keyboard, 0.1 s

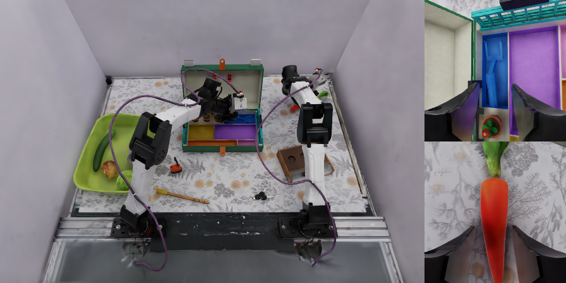R 408 940 782, 72 61 33, 39 4 -92, 46. L 73 868 659, 80 56 20, 0 34 -94, 43. Camera 972, -2 86 52, 100 3 0

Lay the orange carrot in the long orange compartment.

R> d2 f1 w1 x1
